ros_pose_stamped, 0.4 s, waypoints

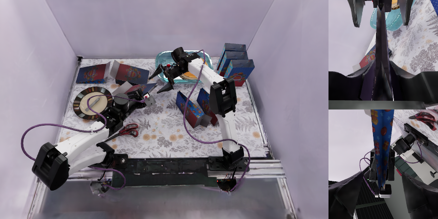R 330 76 218, -32 87 -37, -48 -49 -72, 74. L 294 141 198, 83 -52 -23, -50 -48 -72, 29. Camera -220 27 942, 49 0 -87, 2 -100 1
right_pose: {position: {x: 0.3300, y: 0.0760, z: 0.2175}, orientation: {x: -0.818, y: 0.131, z: 0.276, w: 0.488}}
right_gripper: {position: 0.0744}
left_pose: {position: {x: 0.2940, y: 0.1412, z: 0.1984}, orientation: {x: -0.601, y: 0.501, z: -0.616, w: 0.085}}
left_gripper: {position: 0.0290}

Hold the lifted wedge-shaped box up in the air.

right_pose: {position: {x: 0.3154, y: 0.1115, z: 0.2073}, orientation: {x: -0.816, y: 0.133, z: 0.270, w: 0.493}}
right_gripper: {position: 0.0735}
left_gripper: {position: 0.0000}
